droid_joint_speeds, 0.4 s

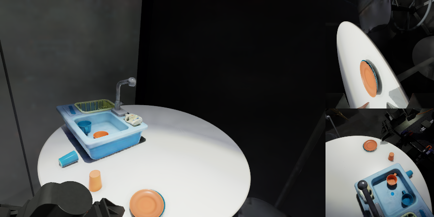R joints -33 100 36 29 -9 85, 385 -170 42, 76 -31 -58, -52 25 -82, 29. Camera 193 -361 431, 82 44 -36, 52 -85 13

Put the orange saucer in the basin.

[0.01, 0.13, 0.01, 0.12, 0.01, 0.01, 0.61]
